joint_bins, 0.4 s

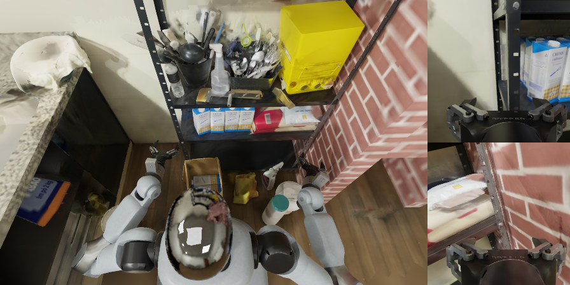R joints -103 42 58 123 77 -13 36, 459 -525 462, 87 -35 -35, -44 -86 -24, 102. L joints 66 -42 -18 -133 -57 31 -35, 536 208 524, 96 -14 -26, -15 -99 -1, 102. Camera -103 -37 1483, 54 1 -84, -1 -100 -2

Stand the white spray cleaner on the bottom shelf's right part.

175 143 49 104 106 150 178 255 128 128 128 128 128 128 128 255
